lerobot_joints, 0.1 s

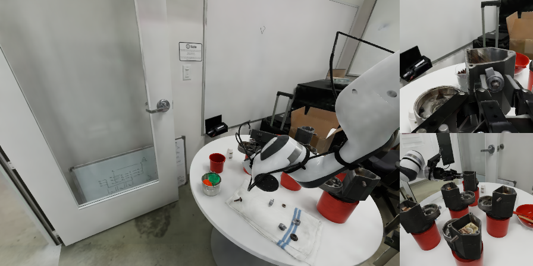R joints 47 69 -25 -88 -72 116 -25, 680 68 212, 54 -83 -13, -84 -53 -9, 22. Camera 333 716 607, 71 -53 -46, -59 -81 2
{"j1.pos": 46.9, "j2.pos": 68.8, "j3.pos": -25.4, "j4.pos": -88.4, "j5.pos": -71.8, "j6.pos": 116.5, "j7.pos": -25.2, "grip.pos": 26}

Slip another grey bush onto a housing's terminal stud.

{"j1.pos": 47.8, "j2.pos": 74.1, "j3.pos": -26.9, "j4.pos": -84.2, "j5.pos": -72.4, "j6.pos": 112.5, "j7.pos": -22.5, "grip.pos": 1}
